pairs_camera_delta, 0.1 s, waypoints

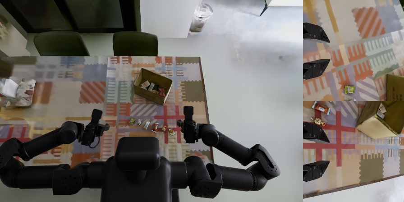R 208 129 1122, 3 -9 100, 100 -1 -4, 48. L -306 146 1116, -7 -4 100, 95 30 7, 44. Camera 1237, 1 -34 -94

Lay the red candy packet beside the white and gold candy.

R: position x=+0 y=-1 z=+0 rotation rx=-0.2 ry=+0.0 rz=+0.1 grip=+1 | L: position x=-30 y=-5 z=-7 rotation rx=+2.4 ry=-0.2 rz=-0.3 grip=+6
